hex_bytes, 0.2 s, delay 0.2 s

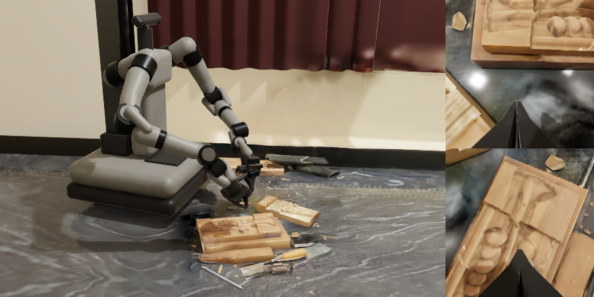R 81 762 1491, 45 84 30, 56 -1 -83, 0. L 115 780 1674, 12 78 -62, -98 1 -19, 1. Camera 905, 0 34 94, 100 0 0

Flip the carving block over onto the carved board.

9355E093977182DA8BFFF6DF65778F7FF8557E6FFF
